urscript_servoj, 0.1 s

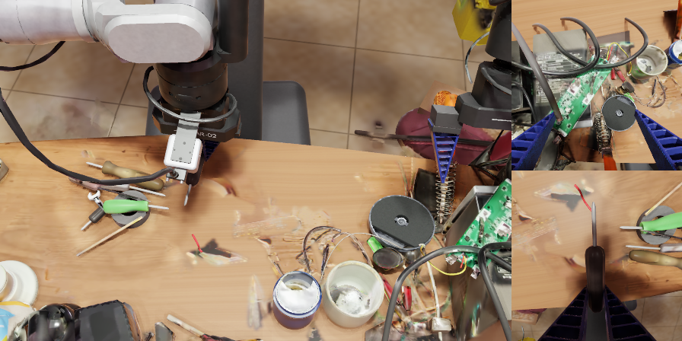R joints -45 -24 69 -110 -36 96 6, 215 -38 83, 11 -4 -99, -18 -98 2, 21. L joints 7 29 17 -130 38 86 92, 337 336 197, 53 -8 -84, -15 -99 0, 103. Camera 650 36 753, -52 2 -86, 3 100 0
servoj([-0.7832, -0.4271, 1.2105, -1.9155, -0.6284, 1.6770, 0.1052]) # right
rq_move(204) # right
servoj([0.1173, 0.5114, 0.2996, -2.2738, 0.6575, 1.4972, 1.6064]) # left
rq_move(0) # left

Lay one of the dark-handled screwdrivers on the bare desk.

servoj([-0.8314, -0.3740, 1.2404, -1.8480, -0.6747, 1.6491, 0.0853]) # right
rq_move(255) # right
